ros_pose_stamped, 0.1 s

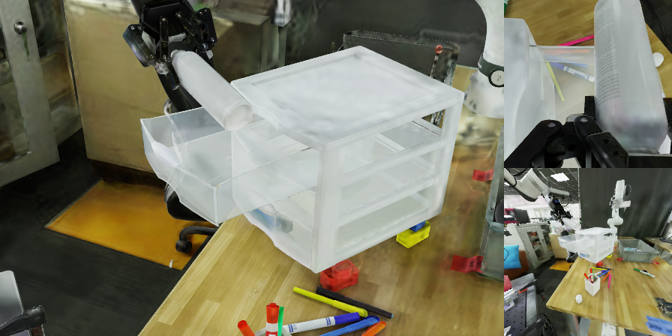R 491 156 391, 12 -66 -74, -99 -16 -1, 51. Camera 188 -630 760, 39 75 -53, 89 -46 0
pose: {position: {x: 0.4914, y: 0.1565, z: 0.3913}, orientation: {x: 0.710, y: -0.604, z: 0.279, w: 0.230}}
gripper: {position: 0.0505}

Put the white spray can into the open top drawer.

pose: {position: {x: 0.5245, y: 0.1844, z: 0.3446}, orientation: {x: 0.680, y: -0.606, z: 0.305, w: 0.278}}
gripper: {position: 0.0101}
